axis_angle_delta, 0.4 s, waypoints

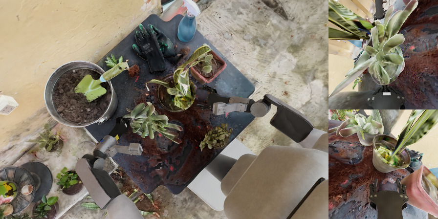R 318 -173 47, 78 30 -55, 55 -74 37, 70. L 510 110 37, 16 -80 -58, -58 40 -71, 0. Camera 341 63 944, 8 -9 -99, -76 -64 0

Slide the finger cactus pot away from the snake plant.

right position: 0.0 0.0 0.0; rotation: -0.12 0.59 0.79 0.2
left position: -0.9 -2.7 -0.1; rotation: -0.23 0.91 0.35 0.7
